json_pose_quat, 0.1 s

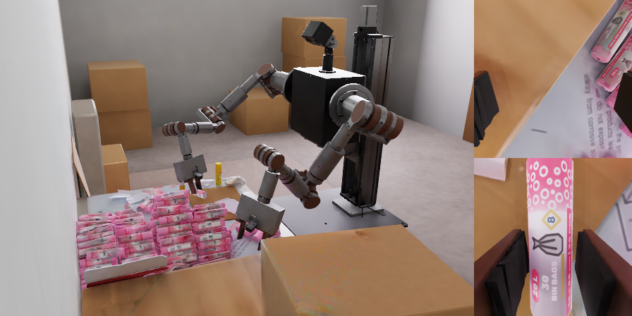R 503 -126 66, -15 27 -95, 87 49 0, 28. L 467 435 113, 29 -2 -96, 59 -78 19, 72. Camera 943 1616 869, -32 -88 -34, -94 34 0
{"right": {"position": [0.503, -0.126, 0.066], "rotation": [0.135, -0.498, -0.853, -0.077], "gripper": 0.028}, "left": {"position": [0.467, 0.435, 0.113], "rotation": [0.057, 0.935, 0.324, 0.134], "gripper": 0.072}}

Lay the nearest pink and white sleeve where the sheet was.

{"right": {"rotation": [0.135, -0.497, -0.854, -0.076], "gripper": 0.027}}
